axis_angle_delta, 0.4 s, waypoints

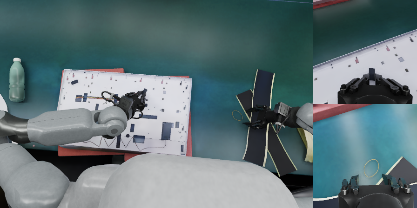R 330 -385 36, 10 40 -91, 97 -24 0, 58. L 387 79 87, 62 -25 -75, -40 -91 -2, 14. Camera 115 -2 1073, 22 2 -97, 9 -100 0

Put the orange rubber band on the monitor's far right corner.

right position: 0.0 0.0 0.0; gripper: 5.9
left position: -0.2 0.0 2.0; rotation: -0.07 0.96 0.29 0.1; gripper: 0.0
